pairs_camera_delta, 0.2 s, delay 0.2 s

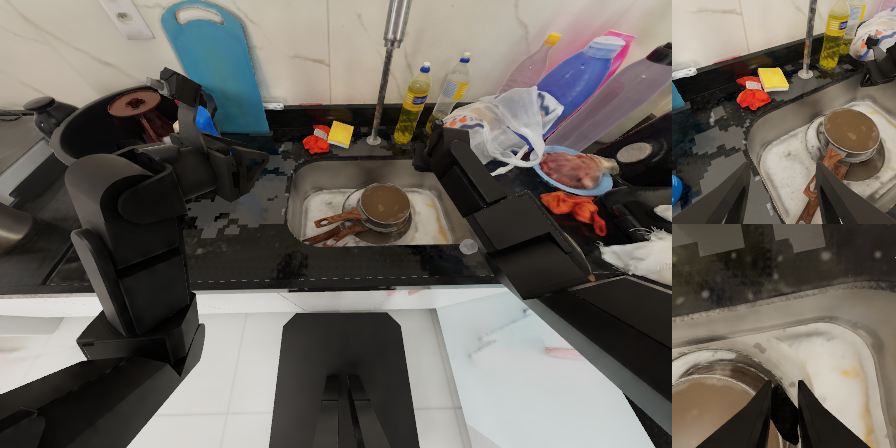R 276 -185 618, 4 8 100, 99 16 -5, 17. L -142 -119 321, 45 -50 74, 87 43 -24, 45. Base. Camera 451, -1 -50 -87

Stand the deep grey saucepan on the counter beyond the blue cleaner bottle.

R: position x=+8 y=+6 z=+5 rotation rx=-1.1 ry=+1.1 rz=-0.2 grip=+28 | L: position x=+0 y=+0 z=+0 rotation rx=+0.1 ry=+0.0 rz=+0.1 grip=+1 | base forward=+0 left=+0 turn_left=+0.0
